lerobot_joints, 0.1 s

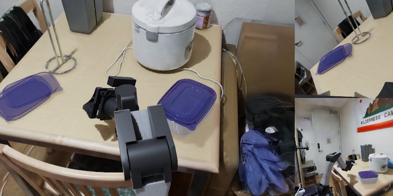R joints 24 117 60 45 -33 26, 428 307 98, 53 83 -18, 66 -53 -53, 46. Camera -116 8 753, 68 14 -72, 20 -98 0
{"j1.pos": 23.7, "j2.pos": 116.7, "j3.pos": 59.7, "j4.pos": 44.6, "j5.pos": -33.1, "j6.pos": 25.8, "grip.pos": 62}

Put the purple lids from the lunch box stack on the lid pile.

{"j1.pos": 19.4, "j2.pos": 110.4, "j3.pos": 53.9, "j4.pos": 45.7, "j5.pos": -37.3, "j6.pos": 33.1, "grip.pos": 62}
